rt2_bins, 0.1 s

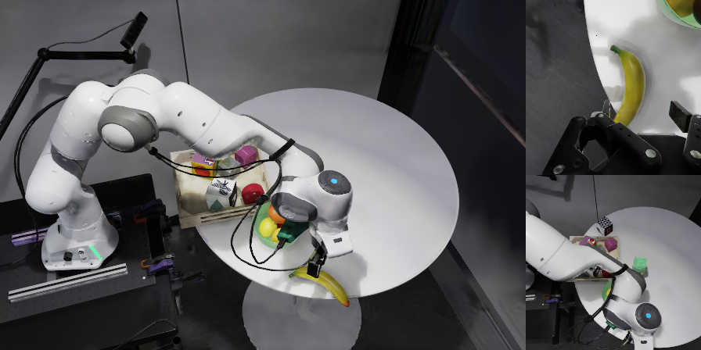R 606 -314 95, 0 0 -100, 70 72 0, 76. Camera 282 -898 1222, 17 63 -76, 96 -27 0

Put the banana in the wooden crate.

0 129 129 124 128 128 130 25
